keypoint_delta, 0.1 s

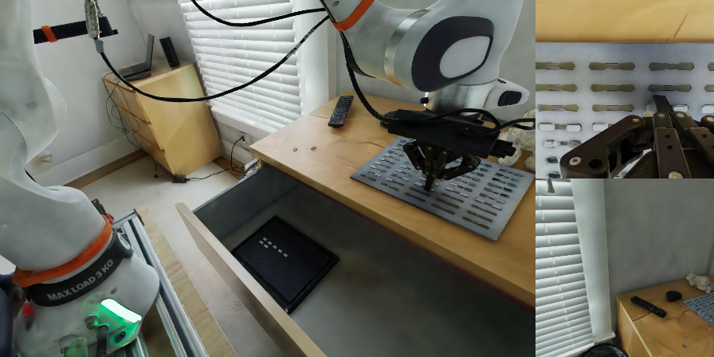R 274 384 414, -1 100 -1, -66 0 75, 0. Camera 407, -10 60 79, 99 16 0

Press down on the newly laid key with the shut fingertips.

R503506500505499498499500505
